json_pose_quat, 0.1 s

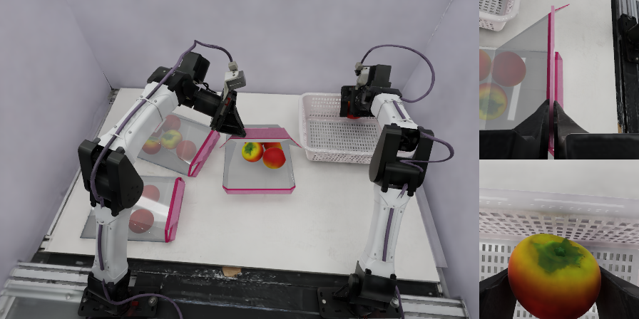R 601 -399 75, 69 0 -73, 0 -100 -1, 70. L 378 -16 242, -15 -90 -41, -94 0 33, 3. Camera -129 -27 838, 57 3 -82, 1 -100 -3
{"right": {"position": [0.601, -0.399, 0.075], "rotation": [0.003, -0.930, 0.004, -0.369], "gripper": 0.070}, "left": {"position": [0.378, -0.016, 0.242], "rotation": [0.470, 0.654, -0.529, 0.268], "gripper": 0.003}}

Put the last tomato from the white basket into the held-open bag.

{"right": {"position": [0.589, -0.391, 0.148], "rotation": [-0.002, -0.922, 0.006, -0.388], "gripper": 0.035}, "left": {"position": [0.379, -0.016, 0.242], "gripper": 0.000}}
